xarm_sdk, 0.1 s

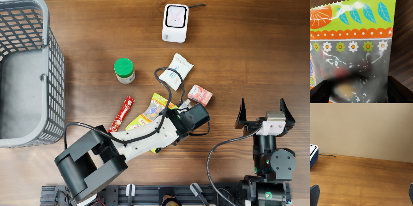R 244 -272 200, 100 -8 1, -8 -98 17, 101. L 223 -6 35, 31 10 -95, -65 -71 -28, 58. Camera 30 29 904, 30 0 -95, -2 -100 -1
right.set_servo_cartesian([244.4, -271.6, 200.1, 88.1, -80.5, 87.2])
right.set_gripper_position(850)
left.set_servo_cartesian([223.4, -5.6, 34.5, -163.3, -9.0, -45.2])
left.set_gripper_position(488)

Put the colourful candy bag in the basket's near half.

right.set_servo_cartesian([244.4, -271.8, 200.3, 87.8, -80.5, 87.4])
left.set_servo_cartesian([226.8, -10.6, 44.4, -163.6, -10.6, -45.2])
left.set_gripper_position(452)
